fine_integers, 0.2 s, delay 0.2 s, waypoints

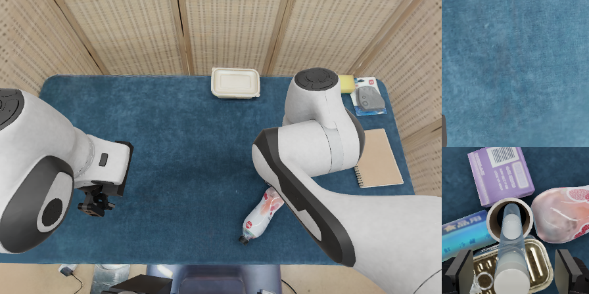R 466 -166 200, -16 -17 -97, -71 70 -1, 49. L 330 259 307, -2 -2 -100, -100 -5 2, 85. Camera 244 16 866, 35 3 -94, 14 -99 1
46649,-16611,19988,11309,-27005,1409,4948,33011,25896,30725,22557,-21416,38,8494

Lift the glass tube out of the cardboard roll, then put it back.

46709,-16813,18873,11134,-26913,1287,4443,33011,25896,30725,22557,-21416,38,8494
